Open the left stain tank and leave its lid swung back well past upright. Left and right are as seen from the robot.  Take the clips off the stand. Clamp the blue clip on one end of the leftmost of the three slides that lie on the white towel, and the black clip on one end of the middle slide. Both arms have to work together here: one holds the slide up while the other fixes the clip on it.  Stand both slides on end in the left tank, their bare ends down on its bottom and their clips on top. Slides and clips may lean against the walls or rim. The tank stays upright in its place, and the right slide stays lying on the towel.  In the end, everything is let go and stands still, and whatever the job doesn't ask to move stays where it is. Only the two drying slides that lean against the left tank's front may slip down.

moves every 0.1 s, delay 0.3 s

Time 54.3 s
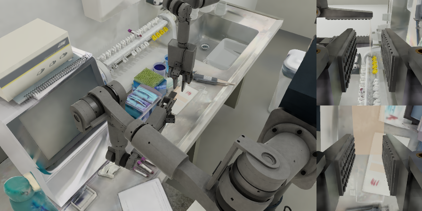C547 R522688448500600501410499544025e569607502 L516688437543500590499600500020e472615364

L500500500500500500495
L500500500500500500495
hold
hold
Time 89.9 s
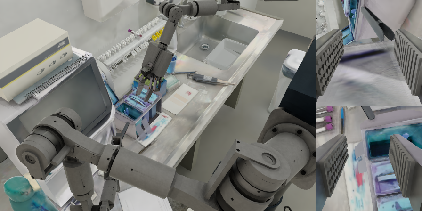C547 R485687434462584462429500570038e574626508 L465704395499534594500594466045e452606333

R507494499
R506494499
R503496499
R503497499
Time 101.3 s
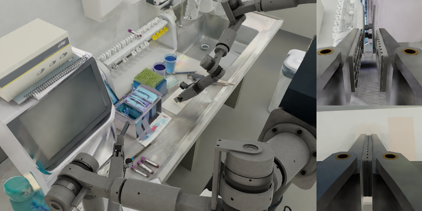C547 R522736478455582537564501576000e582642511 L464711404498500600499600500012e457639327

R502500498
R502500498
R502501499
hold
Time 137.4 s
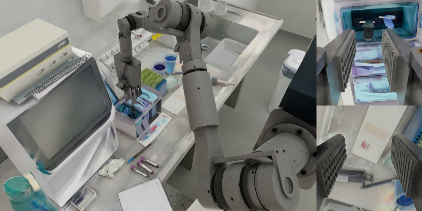C547 R530676474500600500403500523041e583600522 L474693435499600500424499565023e521580388

L500488500
L499488501
L499490500
L500492500
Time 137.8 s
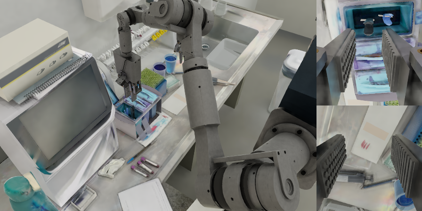C547 R530676474500600500403500523041e583600522 L474688435499600500424499565023e522578387

L500495501
hold
hold
hold
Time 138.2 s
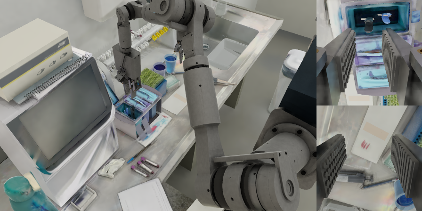C547 R530676474500600500403500523041e583600522 L474684435499600500424499565023e522576386

hold
hold
hold
hold
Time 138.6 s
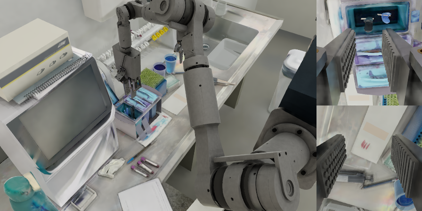C547 R530676474500600500403500523041e583600522 L474684435499600500424499565023e522576386

hold
hold
hold
hold
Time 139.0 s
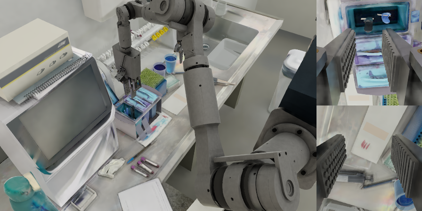C547 R530676474500600500403500523041e583600522 L474684435499600500424499565023e522576386

hold
hold
hold
hold
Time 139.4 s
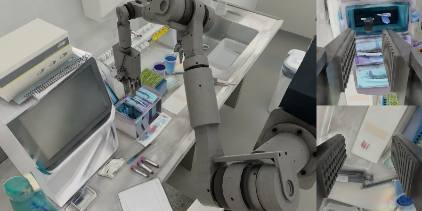C547 R530676474500600500403500523041e583600522 L474684435499600500424499565023e522576386

done
